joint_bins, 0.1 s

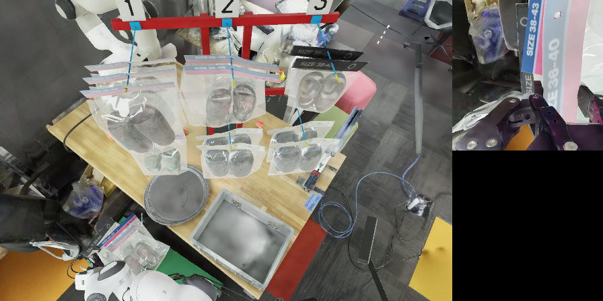R joints 44 73 12 -62 -81 153 -15, 556 646 3, 63 19 -75, -58 -52 -63, 41. Camera 190 140 1439, 49 -12 -86, -22 -98 1

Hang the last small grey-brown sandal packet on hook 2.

127 124 129 124 128 127 128 0
